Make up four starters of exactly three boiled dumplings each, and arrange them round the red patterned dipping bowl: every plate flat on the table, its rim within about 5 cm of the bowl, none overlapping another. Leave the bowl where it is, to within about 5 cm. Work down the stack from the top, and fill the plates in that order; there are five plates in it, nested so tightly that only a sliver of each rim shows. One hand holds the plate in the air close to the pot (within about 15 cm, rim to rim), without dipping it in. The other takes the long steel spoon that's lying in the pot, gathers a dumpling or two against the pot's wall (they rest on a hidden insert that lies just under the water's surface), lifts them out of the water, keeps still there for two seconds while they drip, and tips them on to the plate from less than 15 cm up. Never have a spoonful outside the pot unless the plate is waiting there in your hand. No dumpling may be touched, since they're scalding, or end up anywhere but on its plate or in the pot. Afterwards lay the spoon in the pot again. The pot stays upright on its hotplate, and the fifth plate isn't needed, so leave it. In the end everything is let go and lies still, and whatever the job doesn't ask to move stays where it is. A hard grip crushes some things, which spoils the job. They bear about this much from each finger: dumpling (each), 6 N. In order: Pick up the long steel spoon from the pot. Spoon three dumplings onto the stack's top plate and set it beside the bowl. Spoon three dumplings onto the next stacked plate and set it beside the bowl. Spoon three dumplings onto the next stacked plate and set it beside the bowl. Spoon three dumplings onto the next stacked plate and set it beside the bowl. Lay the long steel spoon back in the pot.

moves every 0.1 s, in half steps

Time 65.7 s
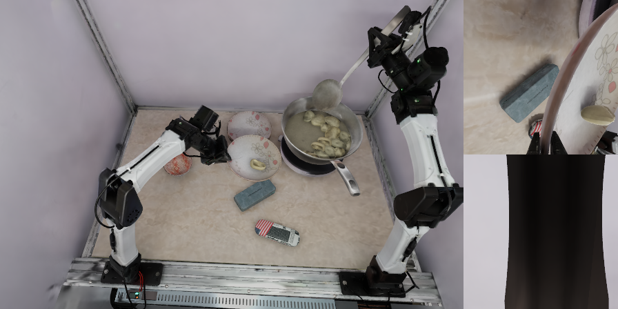C557 R601606421461475589590509542008 L500696372557582507581443513006

R513518513496506496493
R506516510
R502512506
hold
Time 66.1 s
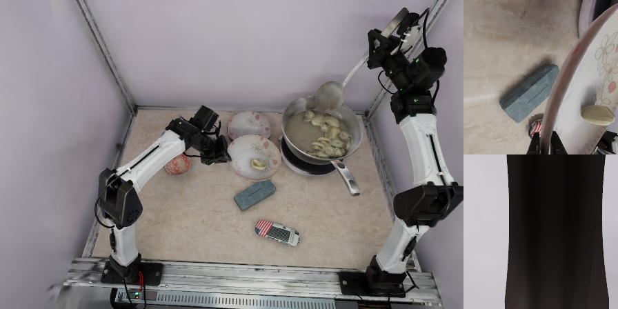C557 R603608423463478590592508539008 L500696372557582507581443513006

R498496496
R496494496
R496494496
R498494496
R498494496
R498494496
R498494496
R498494496
R498494496
R483496487504494496493
R469498477504490490493
R446502460505482482493
R425504443507476474493
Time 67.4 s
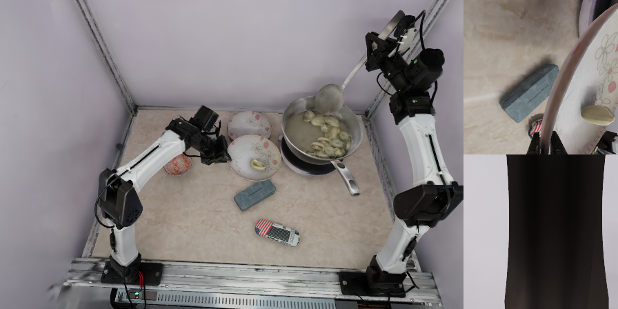C557 R601612423461481590591506541008 L500696372557582507581443513006

R423492435509474474493
R412480420513470469493
R410482414513470469493
R418496422509472470493
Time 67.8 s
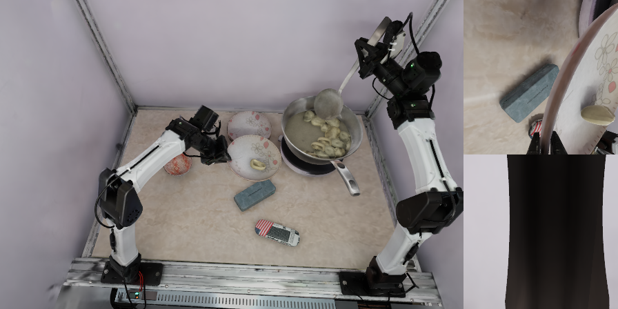C557 R591611415448483584585494552008 L500696372557582507581443513006

R416510422507472468493
R416520424507470468493
R421530428503472468493
R421534426503472468493
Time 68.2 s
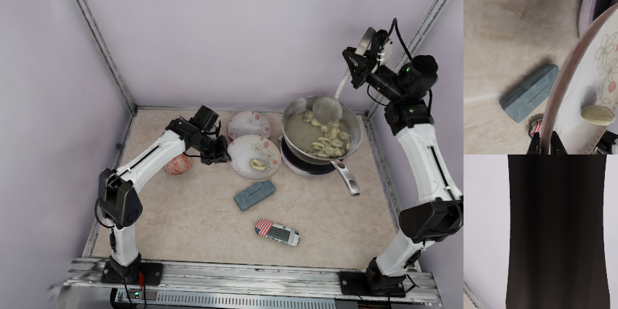C557 R580613406436489576577481561008 L500696372557582507581443513006

R422536421505472468493
R435536427505476472493
R447546438503480480493
R460556450503484484493
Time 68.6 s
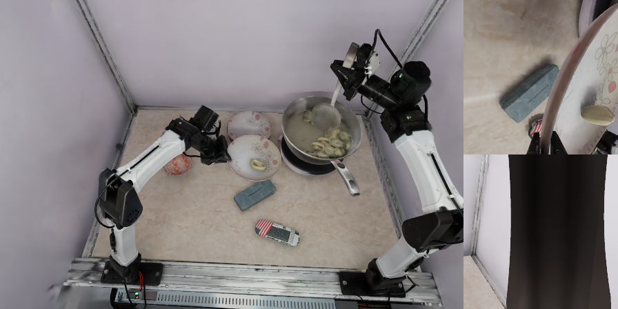C557 R572618398429496570568473568008 L500696372557582507581443513006

R468566461502490490493
R473560469506492494493
R475542471510494496493
R479540473508494498493
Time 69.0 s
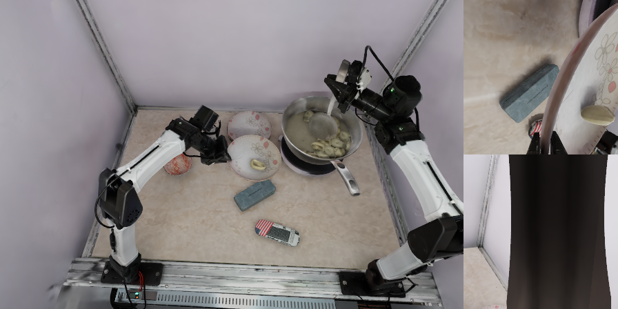C557 R570625394427496568566470569008 L500696372557582507581443513006

R481546483
R484552491496496498493
R505546514484500505493
R524540533475504513493
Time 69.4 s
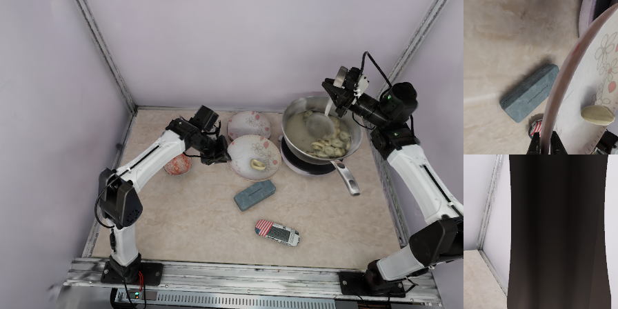C557 R569627393426493567565468569008 L500696372557582507581443513006

R543538554465506522493
R557536573459506528493
R551538570461504526493
R553546568459504528493
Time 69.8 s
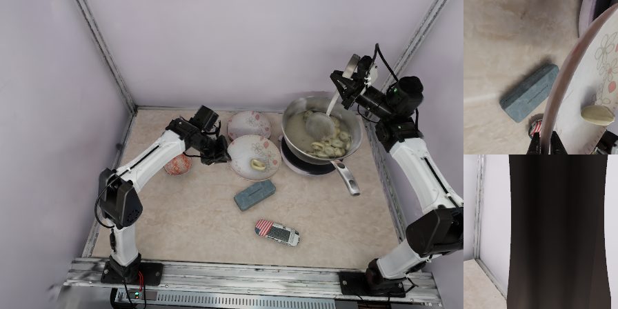C557 R577626401430492571571483568008 L500696372557582507581443513006

R555552566457502528493
R547554558459500526493
R553550560461500528493
R553558558459498530493
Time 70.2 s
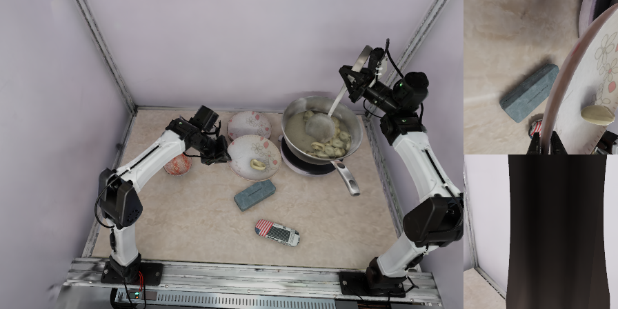C557 R586628409434492575575500566008 L500696372557582507581443513006

R542560552461496528493
R545570556457494530493
R543578556457494532493
R534578550459492528493
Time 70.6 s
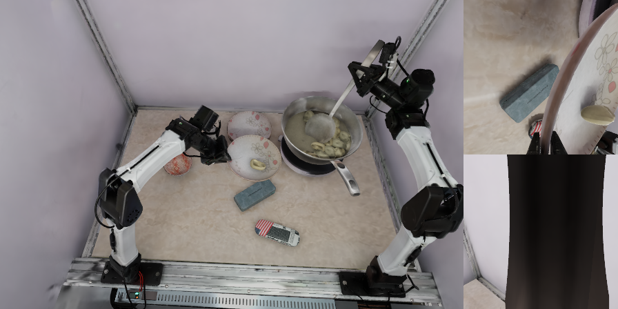C557 R595630416437491577575516564008 L500696372557582507581443513006

R534590552455492532493
R532602553454488534493
R524600547455488530493
R514604541455484530493
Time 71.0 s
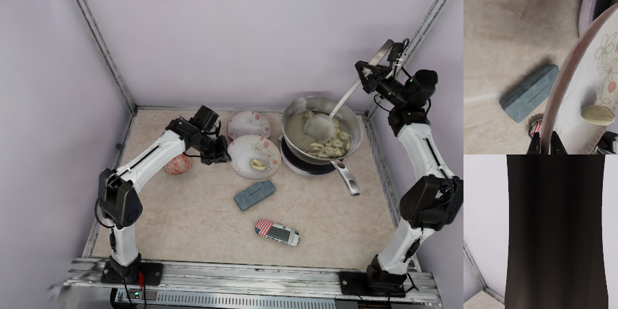C557 R604635422440490579573532560008 L500696372557582507581443513006

R498608534455482526493
R467598516461476520493
R444586503467474514493
R430578491470472507493
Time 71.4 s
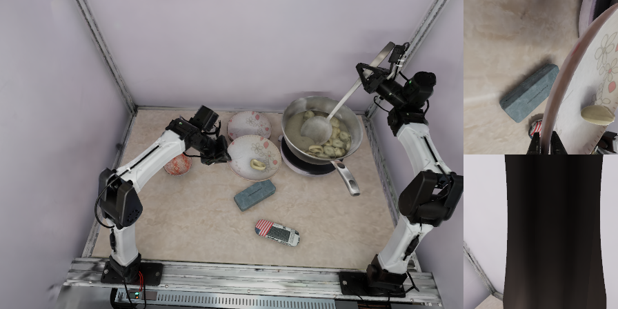C557 R605639425439490579569541559008 L500696372557582507581443513006

R417576486472468507493
R436586499466470512493
R463594514461472518493
R490614535451476524493
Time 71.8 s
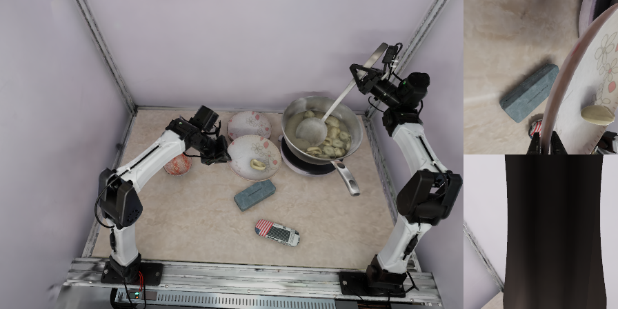C557 R601640425435489575565544563008 L500696372557582507581443513006

R508628550441478533493
R508620542445480529493
R510624538445480531493
R508624534445478533493
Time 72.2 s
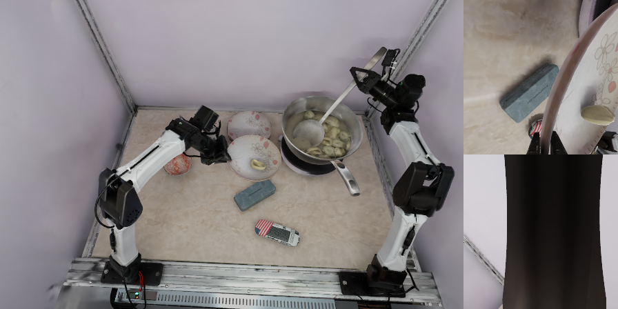C557 R606649433436490577558560556008 L500696372557582507581443513006

R499608524451476526493
R499616524447476532493
R497618522446474535493
R486600511453474530493
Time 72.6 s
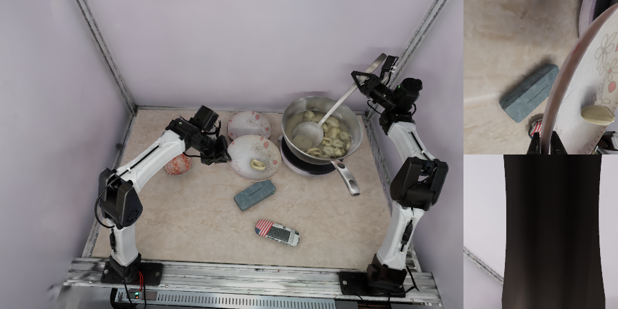C557 R612659439438492578550573547008 L500696372557582507581443513006

R484610509450474534493
R484614505448474538493
R484618509446472543493
R493616512446476543493
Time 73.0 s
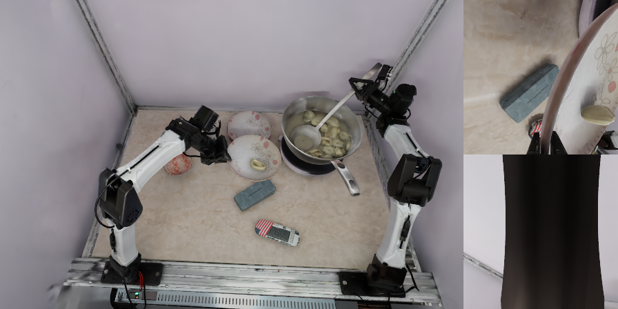C557 R615671443438495578538585536008 L500696372557582507581443513006

R488602511450476538493
R488564509459476530493
R482530505471474521493
R486512505477476517493
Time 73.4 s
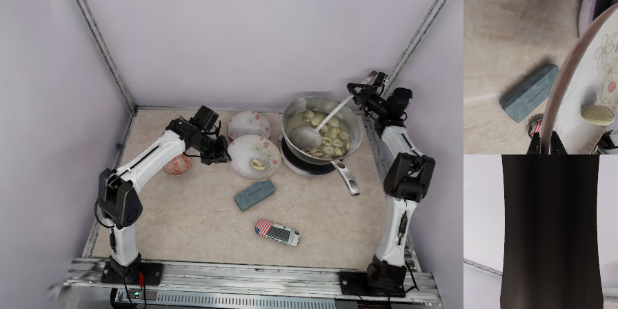C557 R617678446434497575527592527008 L500696372557582507581443513006

R486512499481482513493
R492504500484488507493
R498498504488492501493
R500500504490494500493
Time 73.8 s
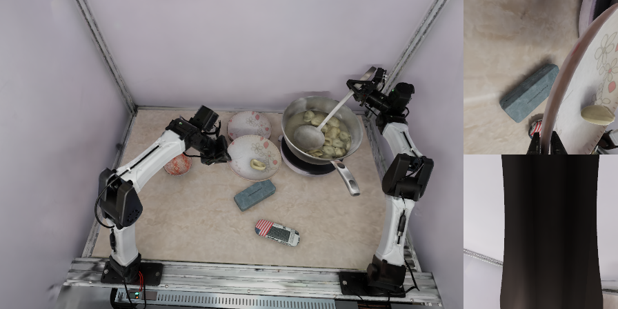C557 R616674446430496572524593528008 L500696372557582507581443513006

R502508502490496500493
R502528500488498503493
R502532500488498503493
R502530500490498502493
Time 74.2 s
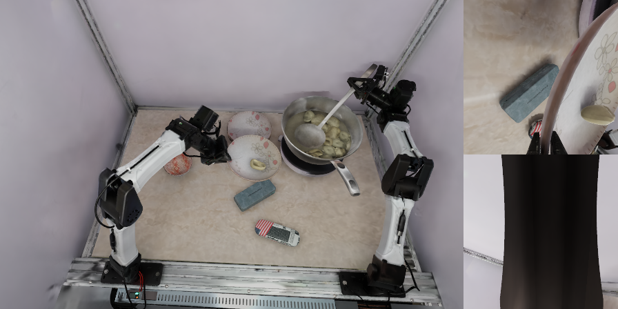C557 R616672447430496572524593528008 L500696372557582507581443513006

R502530500490498502493
R502528500490498502493
R502528500490498502493
R502526502492498502493
R500520502494498500493
